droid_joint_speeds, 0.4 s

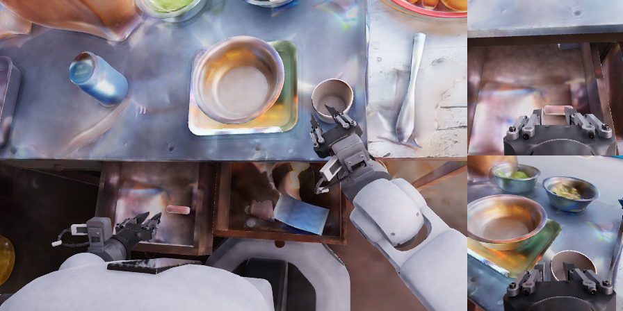R joints -83 29 17 131 45 -28 10, 416 -179 318, 75 34 -56, 49 -86 14, 31. L joints 119 -52 -25 -136 -48 34 -39, 193 248 180, 48 0 -88, 0 -100 0, 35. Camera 152 -203 1059, 22 26 -94, 6 -97 -25

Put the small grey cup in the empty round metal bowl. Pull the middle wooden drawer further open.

[0.38, 0.15, -0.41, -0.25, -0.11, 0.03, 0.00, 0.67, -0.05, 0.11, 0.35, 0.30, 0.13, -0.41, -0.01, 0.61]
